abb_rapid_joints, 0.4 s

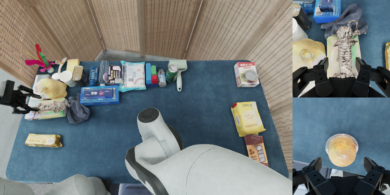R joints 37 -4 7 -162 10 136 -36, 184 -50 67, -34 -17 -93, 43 -90 1, 85. L joints 41 20 10 -120 -31 116 105, 382 578 118, 12 -50 -86, -98 -18 -4, 55. Camera 152 -11 852, 39 5 -92, 9 -100 -2
T_ROB_R: MoveAbsJ [36.8,-3.6,7.1,-161.8,10.1,136.4,-35.6], vmax, fine, tool0;
T_ROB_R: g_MoveTo 84.9;
T_ROB_L: MoveAbsJ [41.4,19.9,9.6,-119.7,-30.7,115.7,105.3], vmax, fine, tool0;
T_ROB_L: g_MoveTo 55.3;

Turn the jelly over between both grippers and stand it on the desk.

T_ROB_R: MoveAbsJ [37.3,4.5,8.0,-163.4,11.6,145.4,-36.9], vmax, fine, tool0;
T_ROB_R: g_MoveTo 85.0;
T_ROB_L: MoveAbsJ [39.4,5.7,8.9,-125.9,-23.0,112.6,112.7], vmax, fine, tool0;
T_ROB_L: g_MoveTo 55.1;
